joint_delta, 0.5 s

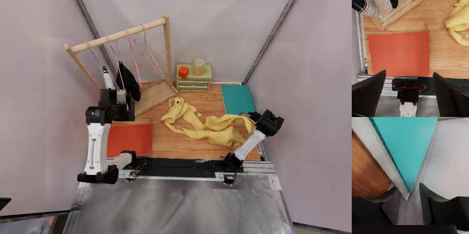R joints -42 126 46 54 -36 -94, 406 -583 14, 93 -6 -36, 34 -22 92, 35. L joints 0 58 85 -80 0 0, 190 304 300, 60 1 -80, 0 -100 0, 87. Camera -195 11 954, 51 2 -86, 3 -100 -1

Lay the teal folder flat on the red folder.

R505513508500500505501 L500500500500500500501
